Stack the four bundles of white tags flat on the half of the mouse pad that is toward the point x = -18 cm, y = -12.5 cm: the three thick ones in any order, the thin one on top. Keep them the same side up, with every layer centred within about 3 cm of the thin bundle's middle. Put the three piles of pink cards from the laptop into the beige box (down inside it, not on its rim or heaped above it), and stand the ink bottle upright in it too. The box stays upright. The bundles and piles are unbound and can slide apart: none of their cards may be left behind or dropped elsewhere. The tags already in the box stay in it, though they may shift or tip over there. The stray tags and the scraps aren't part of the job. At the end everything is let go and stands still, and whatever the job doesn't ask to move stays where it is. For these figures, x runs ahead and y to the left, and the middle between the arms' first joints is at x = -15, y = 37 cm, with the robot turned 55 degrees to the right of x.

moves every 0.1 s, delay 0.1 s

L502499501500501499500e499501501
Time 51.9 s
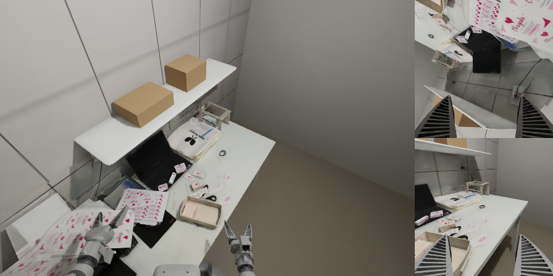C546 R549769356500533594600501500119e525722195 L400725353498537593405529486119e397750225

L509495505502503495500e498502505
L519489510503506490500e496505510
L527483514505509485500e492507516
L534476517506512481500e491508522
L540469519506514477500e489509527
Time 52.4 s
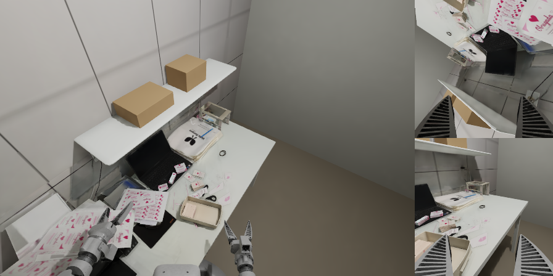C546 R549769356500533594600501500119e525722195 L411719358517531594412548500119e395752231

L543462519506516475500e487509532
L545457518506518472500e487509535
L545453517504520470500e487508539
L542451516502521469500e486506543
L539449517500522469500e487504546
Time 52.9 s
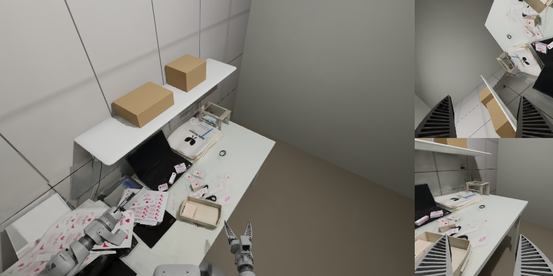C546 R549769356500533594600501500119e525722195 L438696368561503579458586529119e388756251

L536452519497522469500e489502547
L533456522493521469500e491499548
L530462527490520471500e492497548
L530470533488519474500e493494549
L531479539485518476500e494491548
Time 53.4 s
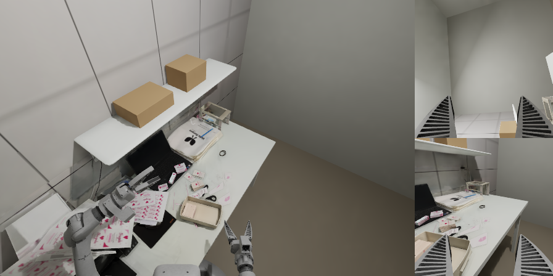C546 R549769356500533594600501500119e525722195 L455679379580478555513597520119e385755272

L532489544482516479500e495489546
L533501548480514483500e497487543
L535511550480512486500e498486540
L535521551479509490500e499486537
L534530549479506493500e500486532
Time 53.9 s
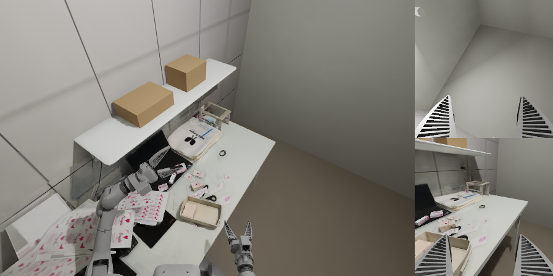C546 R549769356500533594600501500119e525722195 L475684402585471544541588478119e384750293

L532535545480504495500e500486528
L528540541482503497500e500486525
L523541536484501499500e501488522
L517538531486500501500e501489517
L513532524488500501500e501491514
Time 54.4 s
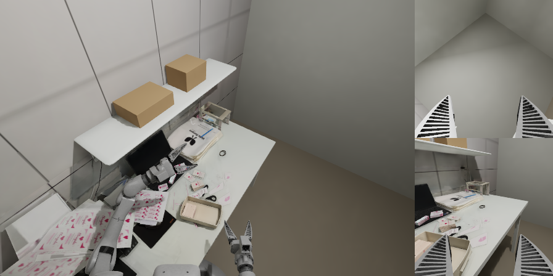C546 R549769356500533594600501500119e525722195 L491706421586483547543575449119e384744305

L508523517492499501500e500493510
L504513510496499500500e500496505
L501504505e500498503
L500500502
hold
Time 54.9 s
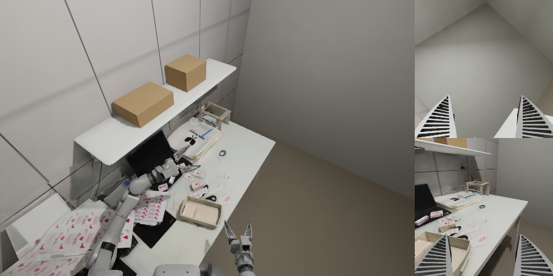C546 R549769356500533594600501500119e525722195 L493713426586487549543571444119e384742308

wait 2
L501497499e500499501
L505492498499501498500e500497503
L511484497499503495500e501495507
L516477496499503492500e502493511
L519470496498504490500e502492513
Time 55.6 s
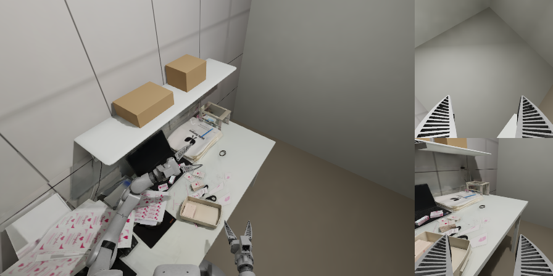C546 R549769356500533594600501500119e525722195 L497707425586481547546567441119e385740311

L521466495497505489500e503490515
L522464497496504488500e503487517
L523465499494504487500e503485518
L522466501492504486500e504483520
L521470505489504487500e504481520
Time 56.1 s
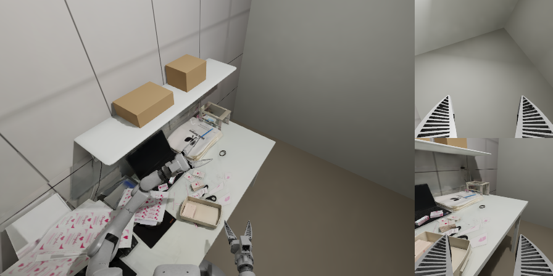C546 R549769356500533594600501500119e525722195 L511689423583464543555544429119e387733320

L520478509487503488500e504479520
L520486513485502489500e505478520
L518497519483500490500e505476520
L516508524480498492500e504474519
L513520528479497495500e504473518
